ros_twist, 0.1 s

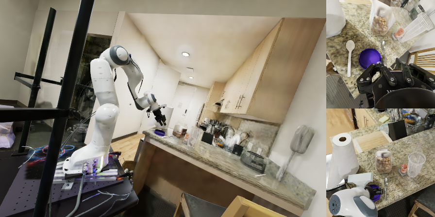R 515 35 115, 56 -41 -72, -13 -90 42, 46. Camera -208 -668 344, 68 73 -8, 71 -63 30

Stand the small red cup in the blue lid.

twist: {linear: {x: 0.077, y: -0.098, z: 0.011}, angular: {x: 0.40, y: -0.09, z: -0.59}}
gripper: {position: 0.046}
